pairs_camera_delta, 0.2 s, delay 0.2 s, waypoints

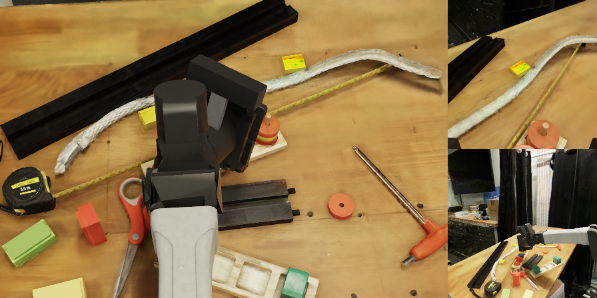R 21 -24 857, 45 -44 78, 86 44 -25, 32. Camera 777, 0 -53 -85

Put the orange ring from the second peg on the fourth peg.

position x=+0 y=+3 z=+6 rotation rx=-0.3 ry=-0.1 rz=+0.0 grip=-10
